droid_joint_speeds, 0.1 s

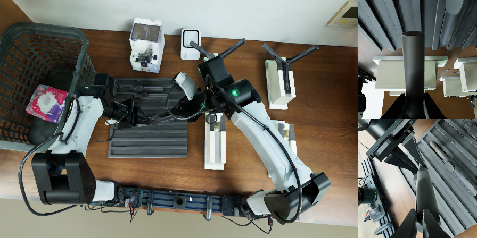R joints 31 96 93 -62 -38 -7, 277 44 267, -3 71 -70, 74 -45 -49, 6. L joints 4 92 65 -66 43 -87, 268 152 149, 0 -69 -73, 100 2 -2, 15. Camera 51 20 897, 30 2 -95, 7 -100 1

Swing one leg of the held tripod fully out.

[0.08, 0.35, 0.56, -0.15, 0.02, 0.09, 0.88, 0.01, 0.03, 0.03, -0.02, 0.00, 0.02, 1.00]
